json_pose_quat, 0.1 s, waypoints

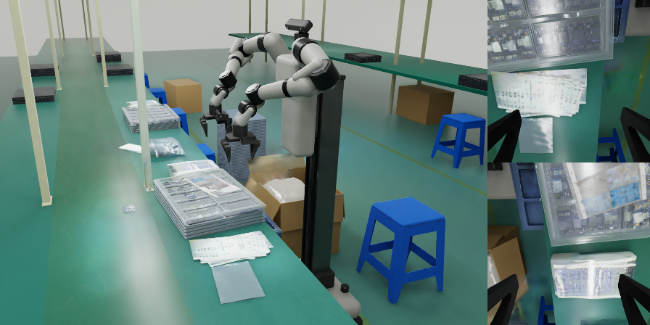R 340 -187 280, -2 -1 -100, 100 -1 -2, 89. L 348 177 285, -1 0 -100, -100 0 1, 89. Base. Camera 858 1697 853, -31 -89 -34, -95 32 0
{"right": {"position": [0.340, -0.187, 0.280], "rotation": [0.005, -0.709, -0.705, 0.012], "gripper": 0.089}, "left": {"position": [0.348, 0.177, 0.285], "rotation": [0.006, 0.708, -0.706, -0.003], "gripper": 0.089}, "base": [0.000, 0.000, 0.000]}

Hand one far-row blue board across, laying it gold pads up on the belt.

{"base": [0.014, 0.001, 0.000]}
